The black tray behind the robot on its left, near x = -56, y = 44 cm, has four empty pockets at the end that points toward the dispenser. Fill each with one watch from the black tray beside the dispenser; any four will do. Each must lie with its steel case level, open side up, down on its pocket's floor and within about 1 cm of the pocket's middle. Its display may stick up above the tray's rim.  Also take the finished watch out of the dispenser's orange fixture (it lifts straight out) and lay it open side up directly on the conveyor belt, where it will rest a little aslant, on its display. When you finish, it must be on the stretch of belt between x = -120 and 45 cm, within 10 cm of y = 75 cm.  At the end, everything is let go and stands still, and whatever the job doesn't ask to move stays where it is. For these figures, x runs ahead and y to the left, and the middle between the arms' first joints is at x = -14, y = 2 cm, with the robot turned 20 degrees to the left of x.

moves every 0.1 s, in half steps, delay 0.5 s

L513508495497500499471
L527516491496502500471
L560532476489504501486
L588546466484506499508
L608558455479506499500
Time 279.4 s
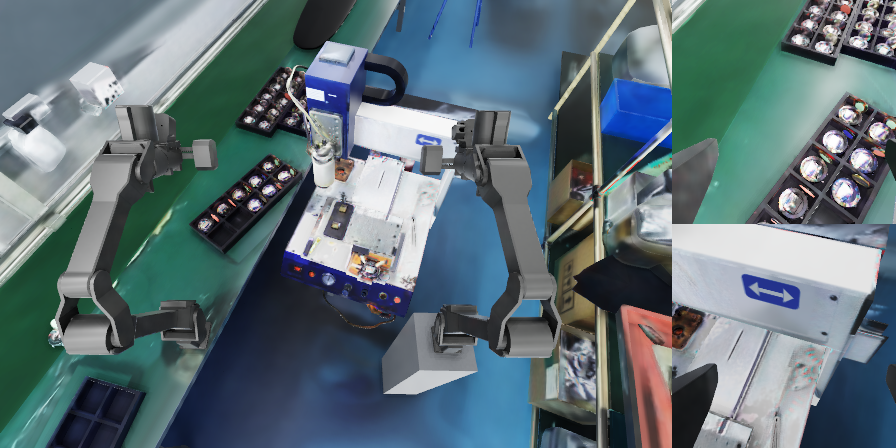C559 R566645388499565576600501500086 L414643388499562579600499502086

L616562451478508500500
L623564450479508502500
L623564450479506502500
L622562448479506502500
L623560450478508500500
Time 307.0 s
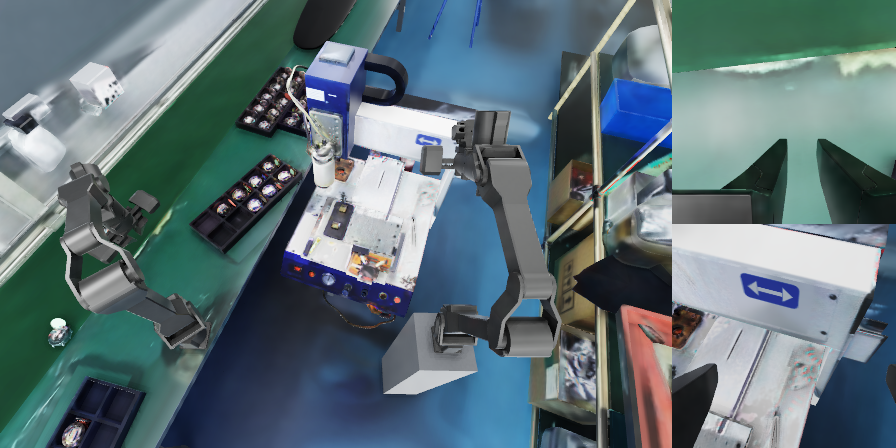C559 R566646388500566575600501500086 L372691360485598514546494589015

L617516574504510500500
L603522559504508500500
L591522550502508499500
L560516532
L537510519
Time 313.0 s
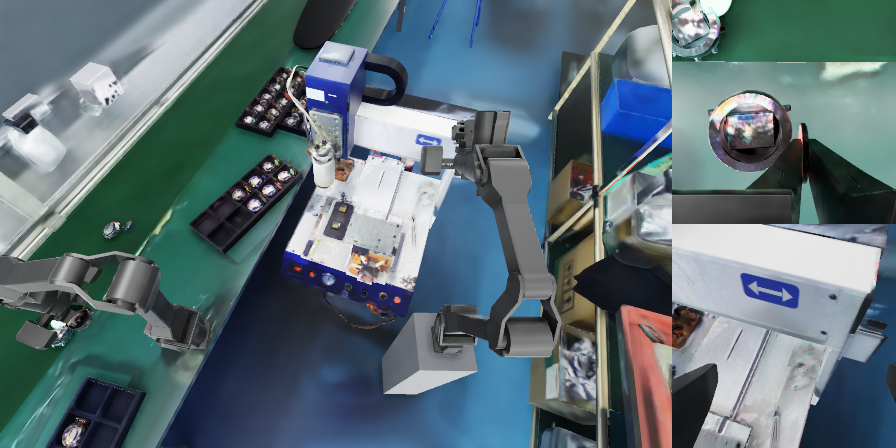C559 R566646388500566575600501500086 L352692307486598515534490594001

L569506376500492500499
L564514393500492500499
L556518408
L535522446
L519524472
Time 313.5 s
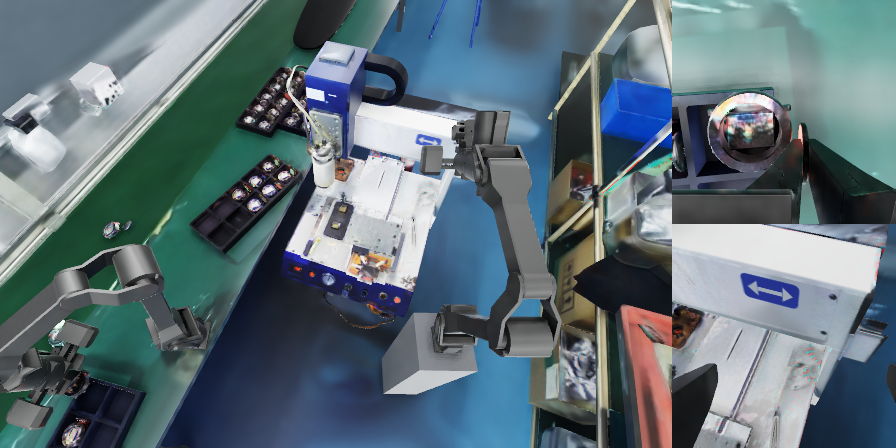C559 R566646388500566575600501500086 L364692273485598514527490596001

L504514491
L501504497
hold
hold
hold
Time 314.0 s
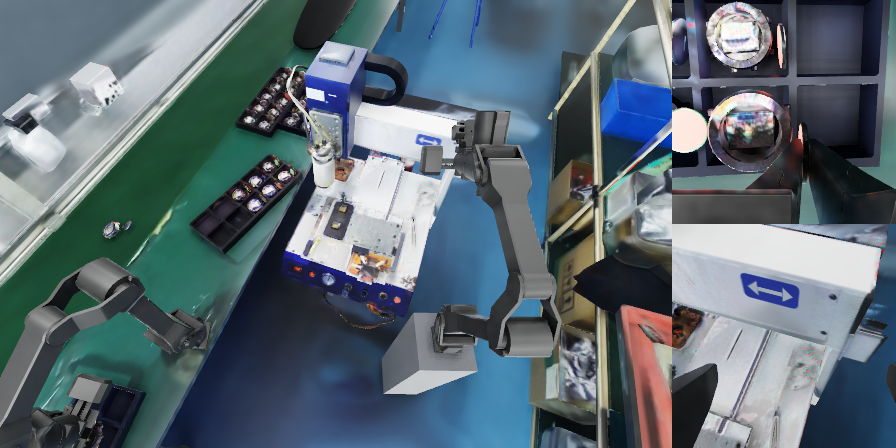C559 R566646388500566575600501500086 L377696251484598514524490597001

hold
L502508499
L503514496499498498499
L501518497
L501516497
L500518500
L501518502
L501516497
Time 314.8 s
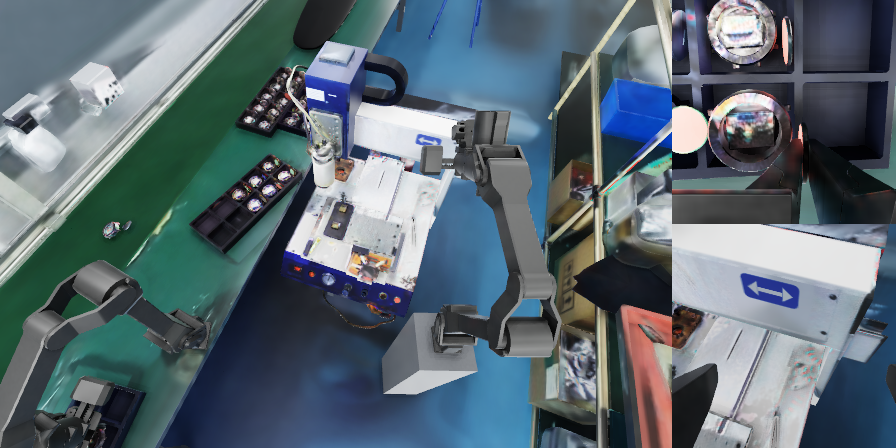C559 R566646388500566575600501500086 L377698251484598514523490597001

L501518497
L499518498
L500518500
L500518500
L499516498
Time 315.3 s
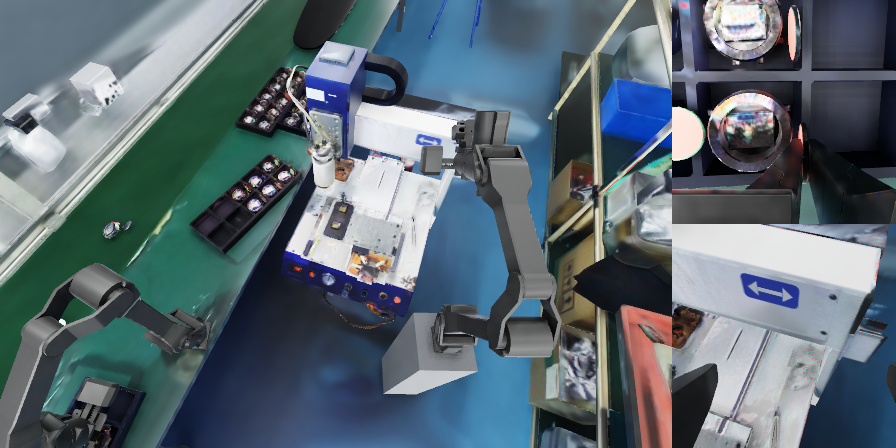C559 R566646388500566575600501500086 L377702250484598513523490597001

L499510498
L502504499
hold
hold
hold
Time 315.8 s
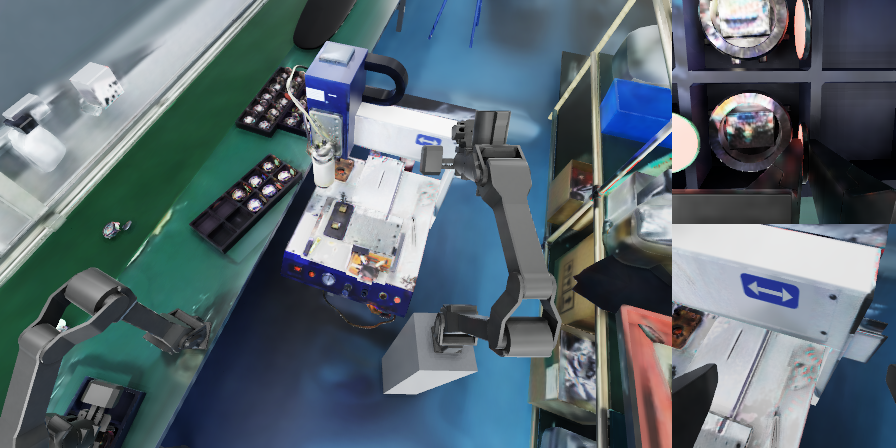C559 R566646388500566575600501500086 L377706250484598513522490597001

hold
L500500500500500500514
L501500502500500500514
L501484502500500500512
L501468502
L489438522500502500500
L478418545501504502500
L461432586500508500500
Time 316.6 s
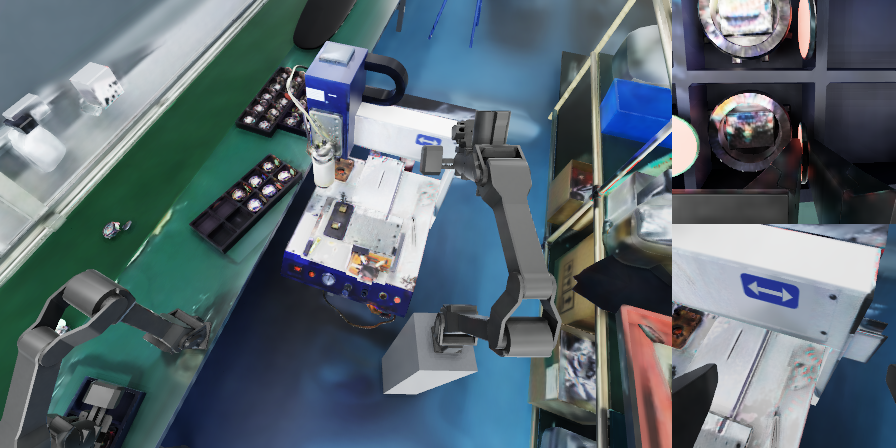C559 R566646388500566575600501500086 L377707249484598513522490597018

L452460620500508500500
L449484637500510500500
L455492638500508500500
L461496642502508499500
L464498643503508501500
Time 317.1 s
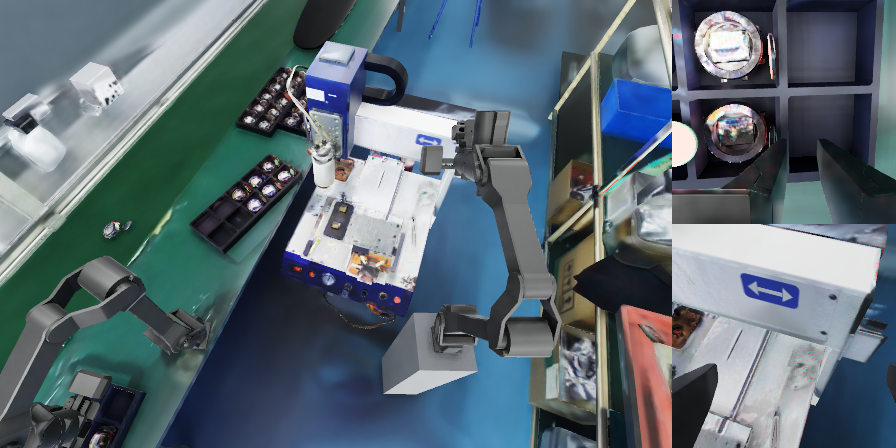C559 R566646388500566575600501500086 L374695256485598514525490596016

L475500646501508502500
L481500645500508500500
L495500647500510500500
L501498646501508502500
L518500646502510499500
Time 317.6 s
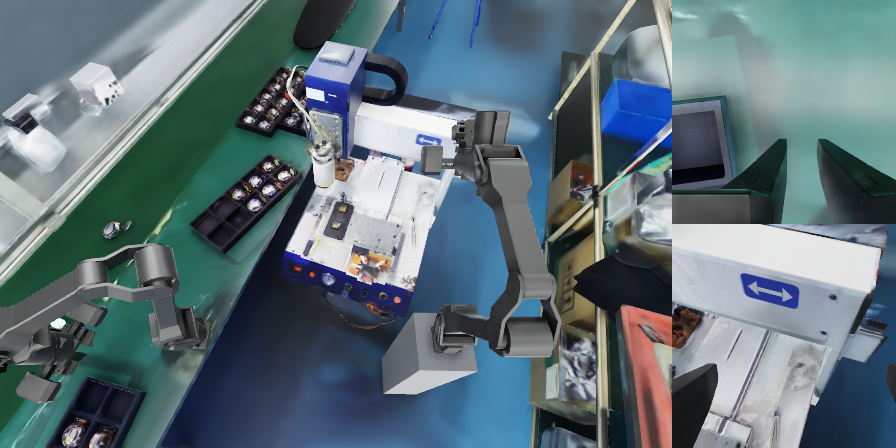C559 R566646388500566575600501500086 L363691290487598515533490594016

L526498645502508499500
L543500640500508500500
L553500637501508502500
L569500629503508501500
L580498623502510499500
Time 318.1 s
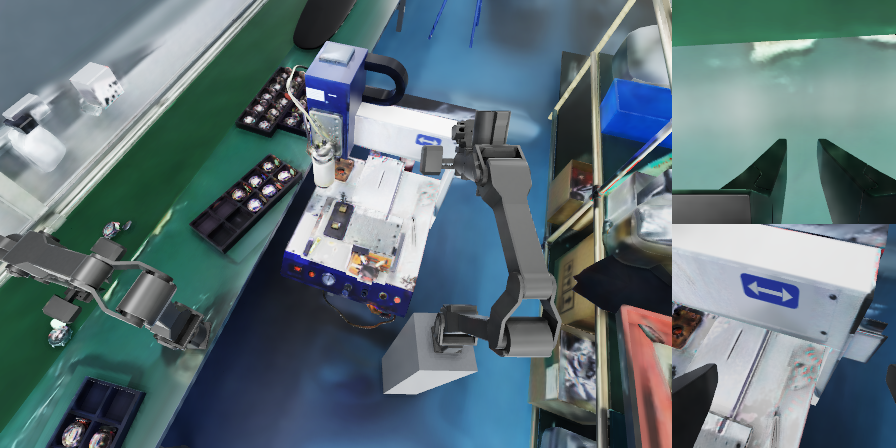C559 R566646388500566575600501500086 L361691327488598516541490591016

L596498610500508500500
L605498606501508502500
L612500595502508499500
L616500589502508499500
L625500579502510499500
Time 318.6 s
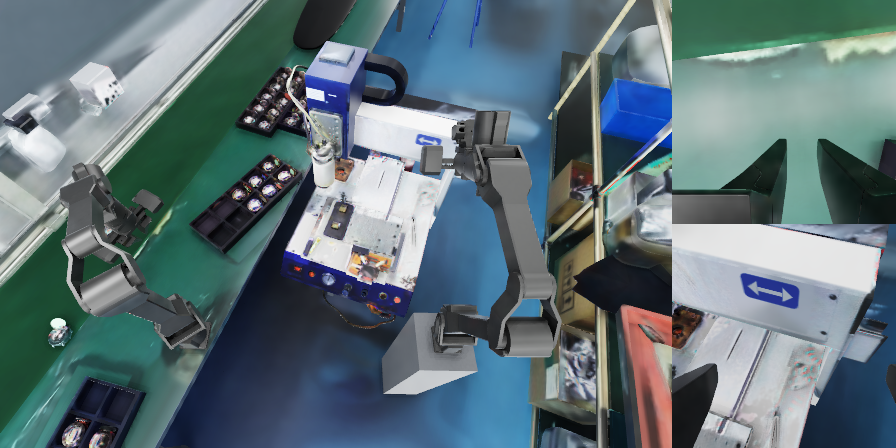C559 R566646388500566575600501500086 L375691361489598517548490587016

L629500570500510500500
L633506564500508500500
L633516557500508500500
L619522546502508499500
L608522539502506499500
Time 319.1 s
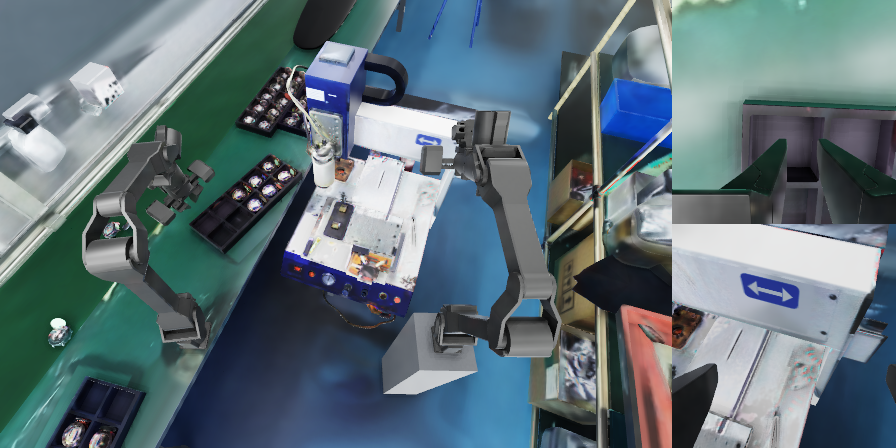C559 R566646388500566575600501500086 L406691387490598518556490583016

L571518524
L544512515
L517506507
L505500504
hold
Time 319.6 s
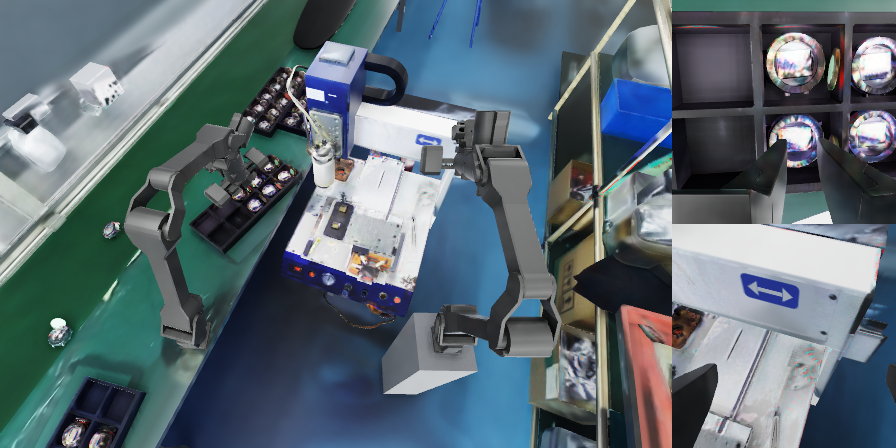C559 R566646388500566575600501500086 L437696400492598519562490578016

hold
hold
hold
L502508499502502499500
L504518498
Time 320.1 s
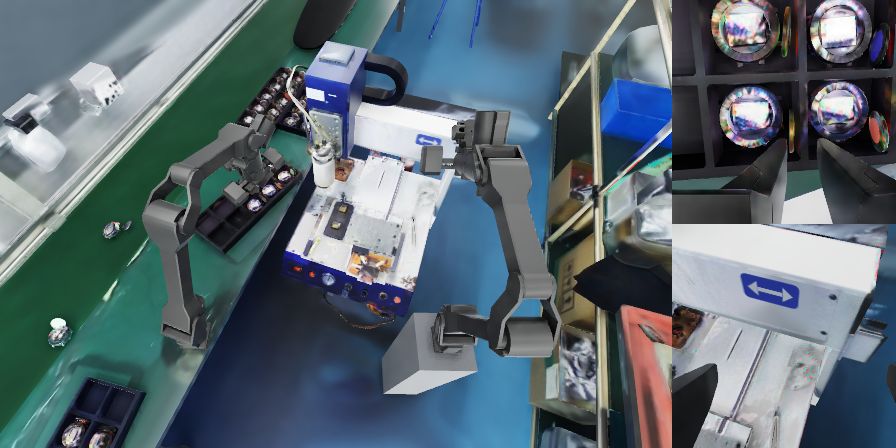C559 R566646388500566575600501500086 L443698402491598519562490578016

L504530498500504500500
L503538501
L502538499
L502530499
L502520499
L502514499
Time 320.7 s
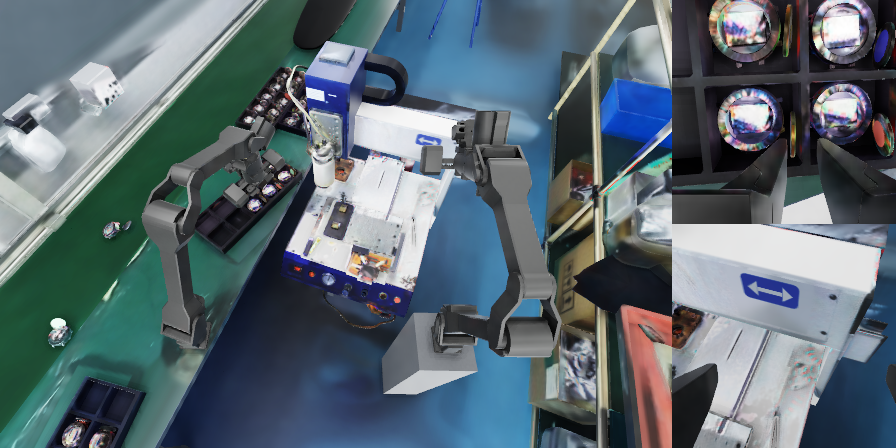C559 R566646388500566575600501500086 L443700401492598520562490577016

L502506499500500500484
L500502500499500498484
hold
hold
hold
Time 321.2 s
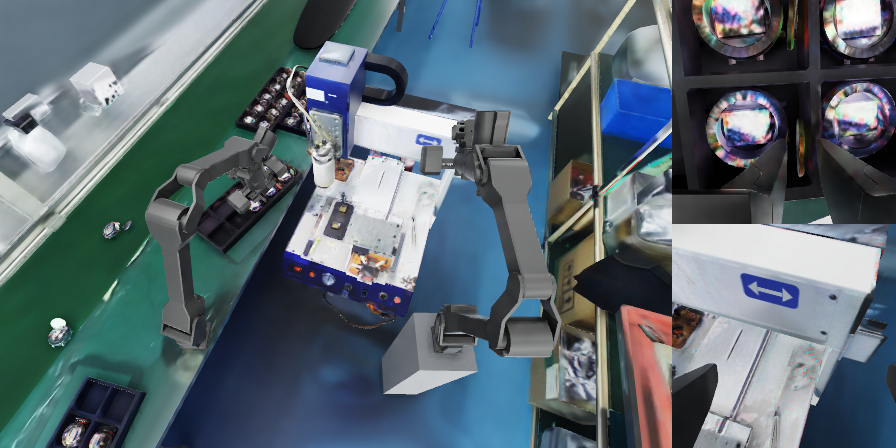C559 R566646388500566575600501500086 L443707401492598520563490577016

L500492500
L500486500
L500464500
L500450500
L500444500
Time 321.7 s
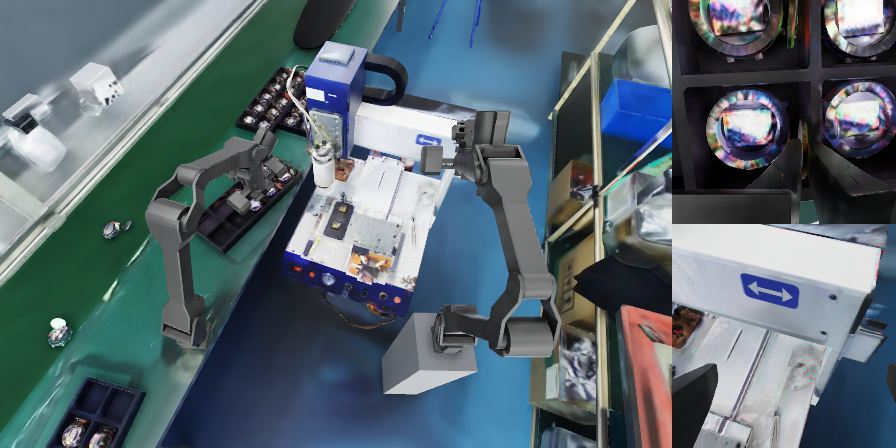C559 R566646388500566575600501500086 L443708401492598519563490577001

L500448500
L500470500
L500488500
hold
hold
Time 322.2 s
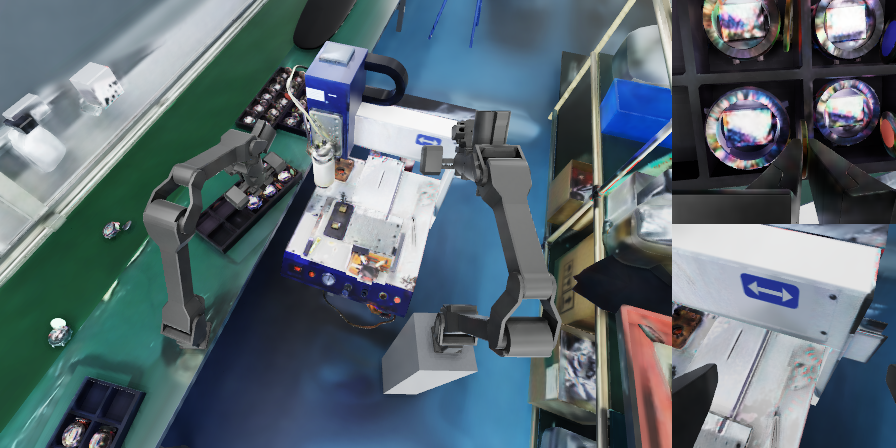C559 R566646388500566575600501500086 L443701401492598519563490577001

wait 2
L484498499
L469498496500498500498
L431490493500496500498
L401488488500494500498
L374490480500492500498
L365492471498492501498
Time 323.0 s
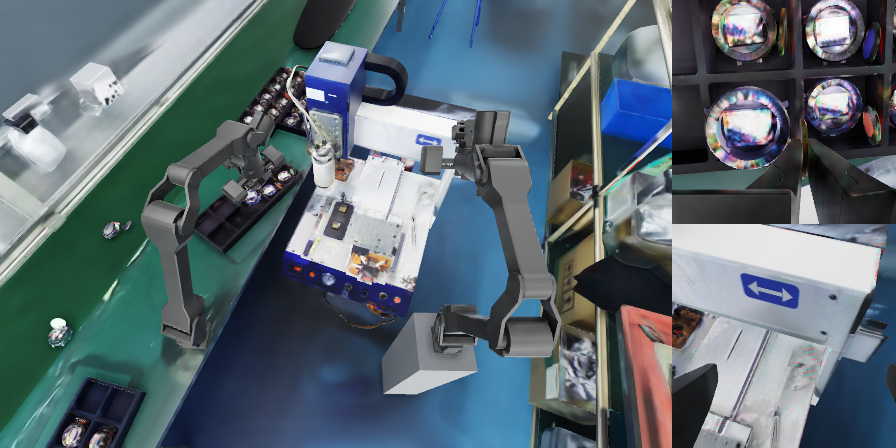C559 R566646388500566575600501500086 L442695401492598519563490577001

L361496462498492501498
L362498457500490500498
L369500447500490500498
L373500438498492501498
L382500424500492500498
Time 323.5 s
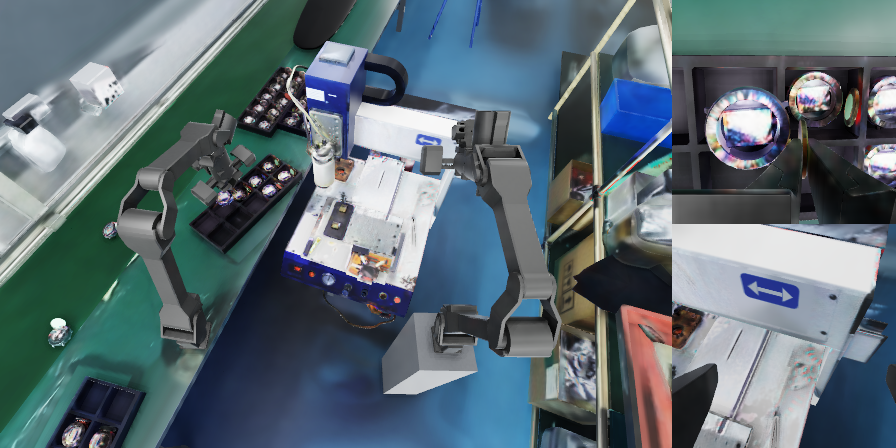C559 R566646388500566575600501500086 L420693398491598519559490580001

L386500415500492500498
L398500400500492500498
L410500391498492501498
L426500379498490501498
L436498373500490500498
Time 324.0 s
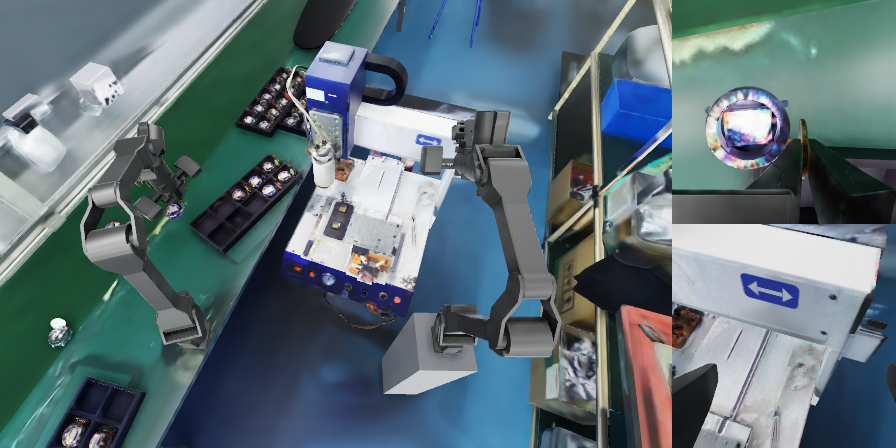C559 R566646388500566575600501500086 L386692385490598517552491585001

L454500364500492500498
L467500362500492500498
L482500361500492500498
L487498358500490500498
L500500358498492501498
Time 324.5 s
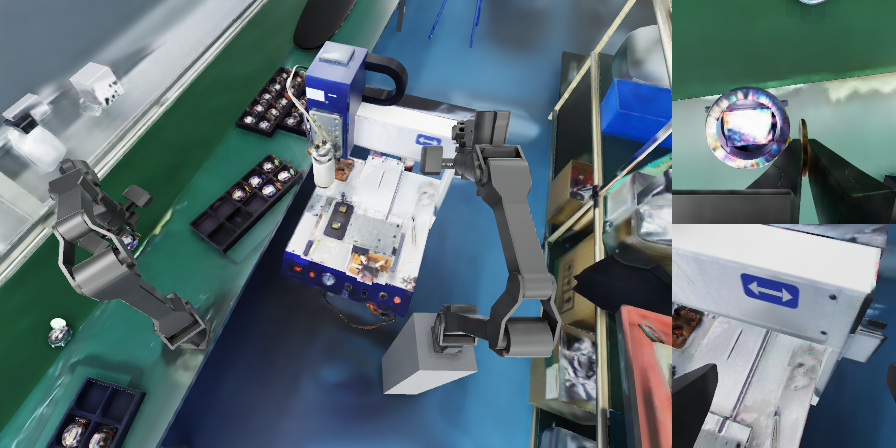C559 R566646388500566575600501500086 L363692358488598516545491589001

L508498356498492501498
L518500357500492500498
L523500357500490500498
L529504361500492500498
L532506362500492500498
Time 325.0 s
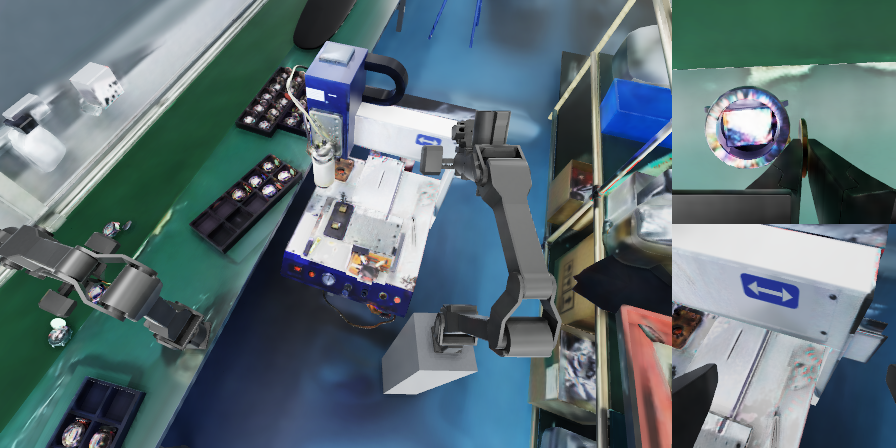C559 R566646388500566575600501500086 L356692323488598515537490592001

L532514380501492502498
L530520397499494503498
L518524439
L509526470
L503516492
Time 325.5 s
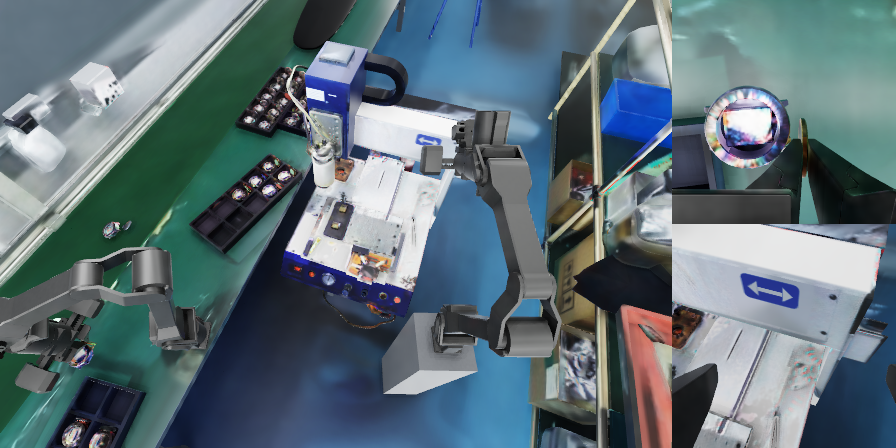C559 R566646388500566575600501500086 L361692287486598514530490595001

L501506497
hold
hold
hold
L500508500
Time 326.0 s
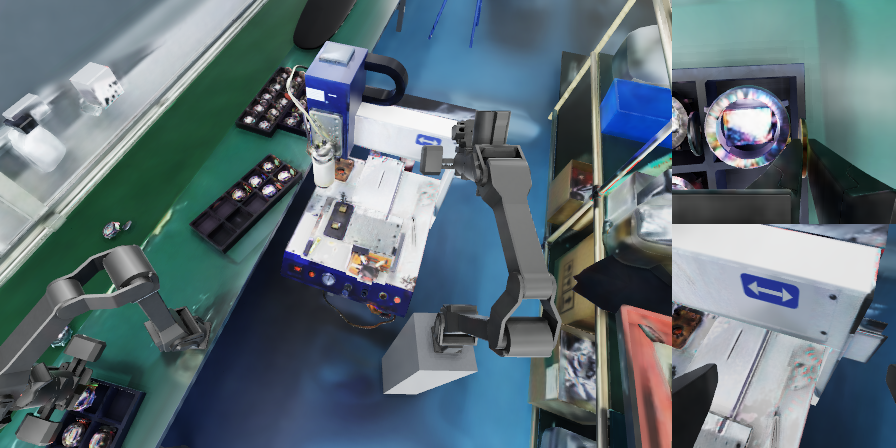C559 R566646388500566575600501500086 L366697270485598514526490596001

L500514500499500503498
L501520502
L501520502
L500520500
L498520501
L500512500
L500512500
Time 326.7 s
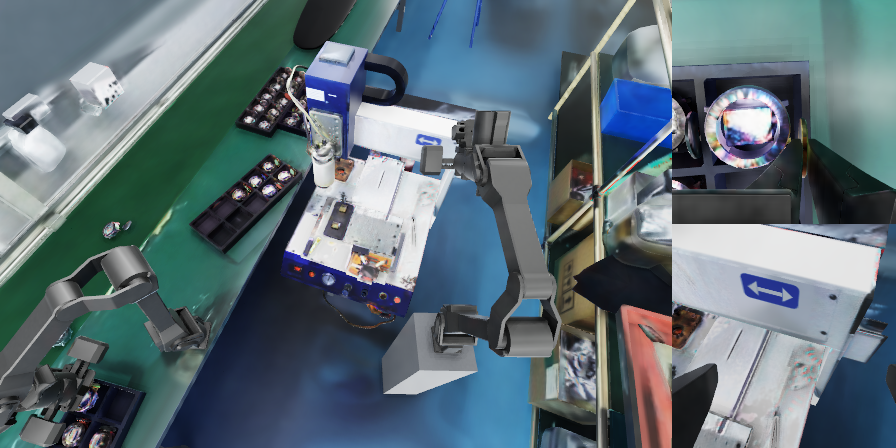C559 R566646388500566575600501500086 L366699270484598514527491596001

L499516498
L500512500
L498512501
L501516502
L501512502
